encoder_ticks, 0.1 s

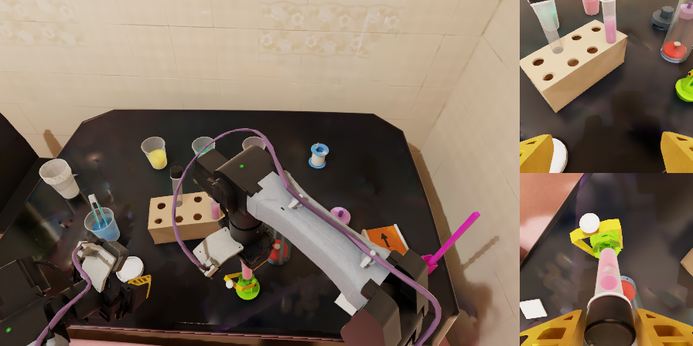R joints 49 108 111 -92 -2 -85, 226 15 199, 0 4 -100, 73 68 2, 30. L joints 42 35 34 -60 56 56, 189 235 174, 75 -44 -49, -50 -86 -1, 68. Camera -61 -31 788, 64 4 -77, 7 -100 0
2601,3274,3308,1006,2029,1087,30,2521,2445,2432,1368,2683,2690,68

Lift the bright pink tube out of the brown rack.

2602,3283,3307,1007,2028,1087,0,2521,2444,2433,1365,2680,2688,68
